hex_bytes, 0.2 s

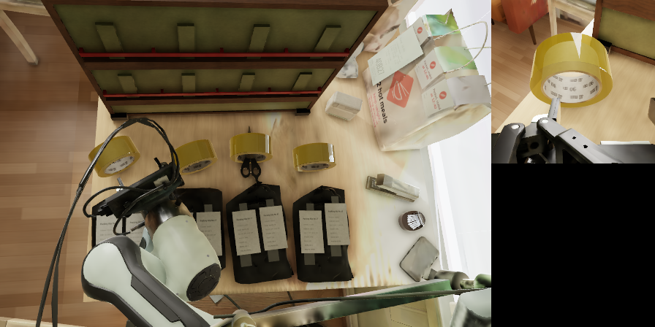R -141 804 195, -44 57 69, 84 0 54, 87. Camera 899, 13 96 26, 99 -13 0

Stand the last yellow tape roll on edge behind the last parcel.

done
